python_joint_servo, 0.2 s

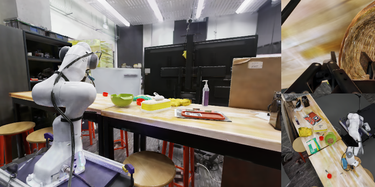R joints 31 41 17 -64 6 109 -111, 527 570 84, -12 29 -95, -48 -86 -20, 46. Camera -387 -553 239, 89 44 -13, 44 -90 1
arm.servo_j([0.547, 0.717, 0.299, -1.113, 0.101, 1.909, -1.934])
arm.gripper.move(0.046)

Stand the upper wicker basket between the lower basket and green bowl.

arm.servo_j([0.554, 0.730, 0.297, -1.102, 0.100, 1.924, -1.918])
